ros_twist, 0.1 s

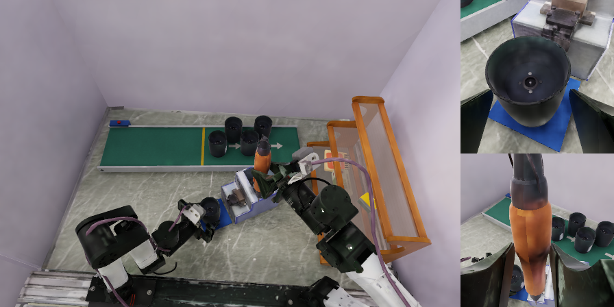R 251 -92 391, 77 63 4, 64 -77 -6, 37. L 251 61 56, 78 -61 -15, -61 -79 0, 89. Camera -101 -22 985, 54 2 -84, 6 -100 2

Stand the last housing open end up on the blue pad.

right_twist: {linear: {x: 0.023, y: -0.134, z: 0.001}, angular: {x: -0.31, y: 0.41, z: -0.45}}
right_gripper: {position: 0.020}
left_twist: {linear: {x: -0.078, y: 0.065, z: 0.019}, angular: {x: 0.26, y: 0.33, z: 0.02}}
left_gripper: {position: 0.089}
